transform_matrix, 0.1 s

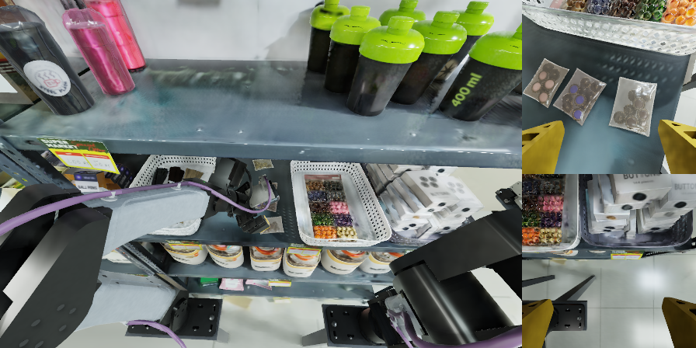R 110 -395 222, 46 0 -89, 2 -100 1, 93. L 265 39 69, 32 -56 -76, -92 -37 -12, 81. Camera -57 27 584, 67 2 -74, 4 -100 0
right matrix: 0.886 0.025 0.463 0.110 0.027 -1.000 0.002 -0.395 0.463 0.011 -0.886 0.222; gripper: 0.093
left matrix: 0.213 -0.923 0.321 0.265 -0.743 -0.366 -0.560 0.039 0.634 -0.119 -0.764 0.069; gripper: 0.081

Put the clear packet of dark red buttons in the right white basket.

right matrix: 0.886 0.025 0.464 0.110 0.027 -1.000 0.002 -0.395 0.463 0.011 -0.886 0.222
left matrix: 0.150 -0.968 0.201 0.255 -0.801 -0.238 -0.550 0.008 0.580 -0.078 -0.811 0.046
